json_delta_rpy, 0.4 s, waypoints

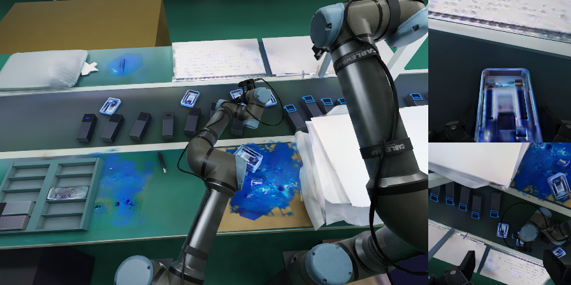R 559 -348 552, 32 -2 -95, -35 93 -14, 88. L 911 -141 6, 67 22 -71, 30 -95 0, 88. Camera -102 40 1047, 57 -1 -82, -5 -100 -2

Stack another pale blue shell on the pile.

{"right": {"position": {"x": 0.0, "y": 0.0, "z": 0.1}}, "left": {"position": {"x": -0.3, "y": 0.1, "z": 0.0}, "grip": 0.52}}
